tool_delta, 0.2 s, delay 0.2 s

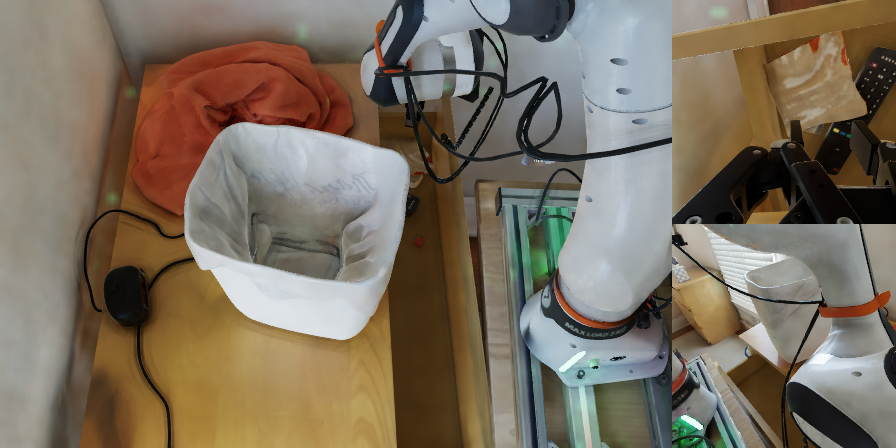R 149 1038 863, -2 99 12, -17 12 -98, 41. Camera 1022, 0 86 51, 100 0 0

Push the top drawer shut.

R505509497498502500499
